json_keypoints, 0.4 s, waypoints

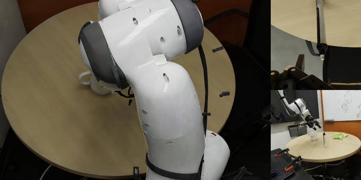R 503 -7 180, 16 -68 -72, 98 22 1, 87. Camera -371 120 1168, 63 -3 -77, -5 -100 0
{"arm": {"points": [484.2, 74.6, 266.2, 451.0, -18.5, 179.6, 555.8, 4.9, 180.8]}}

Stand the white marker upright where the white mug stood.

{"arm": {"points": [475.1, 78.2, 270.4, 439.7, -14.6, 184.1, 545.0, 8.2, 183.6]}}
